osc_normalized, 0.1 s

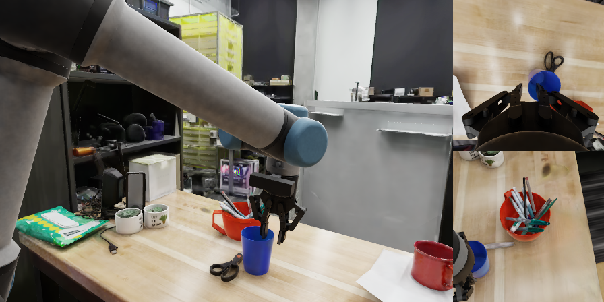R 569 -145 104, 0 9 -100, -9 99 9, 32. Camera -40 -407 426, 82 54 -19, 55 -84 2

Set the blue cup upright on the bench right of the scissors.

[0.002, 0.001, 0.006, -0.004, 0.004, 0.004, 1.00]
